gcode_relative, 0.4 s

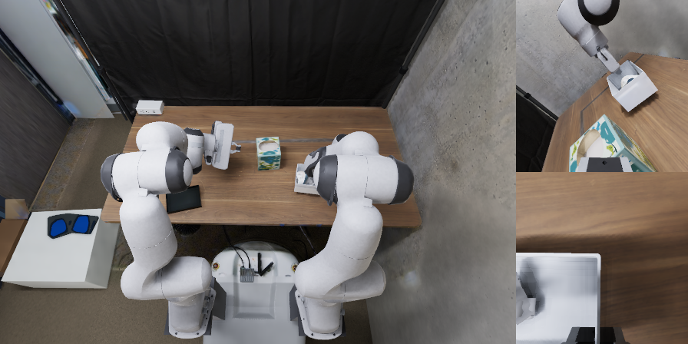R 479 -339 101, -1 -1 -100, -15 -99 1, 2. L 570 80 211, 8 -94 -34, -73 18 -66, 0. Camera -148 -31 1191, 52 2 -86, 1 -100 -2

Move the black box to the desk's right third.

T1 G91 G1 X0.3 Y-57.0 Z-2.3 A0.0 B0.0 C0.0 S0.0
